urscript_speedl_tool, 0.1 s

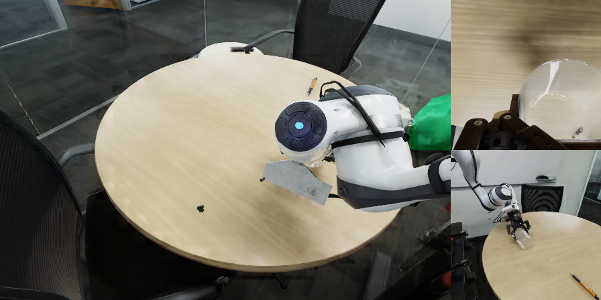R 227 474 479, 36 73 59, -85 0 52, 82. Camera 512, 1 70 71, 100 -1 0

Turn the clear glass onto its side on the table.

speedl(in_tool([0.000, 0.000, 0.000, 0.00, 0.00, 0.00]), a=5)
rq_move(136)
